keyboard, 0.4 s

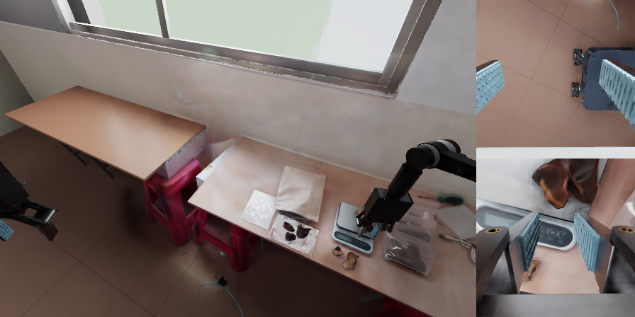R 447 713 416, 0 100 -1, 98 0 -20, 33. L -443 450 254, -1 100 -3, 100 1 1, 84. Base. Camera 764, 0 66 75, 100 0 0

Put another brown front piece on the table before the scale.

R> f4 w1 z2
